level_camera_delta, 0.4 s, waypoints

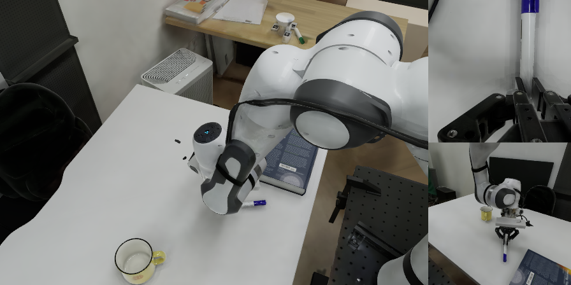R 41 945 556, 17 99 2, 10 0 -99, 15. Camera 962, 0 76 65, 100 0 0

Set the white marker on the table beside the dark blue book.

R501498500500500500530
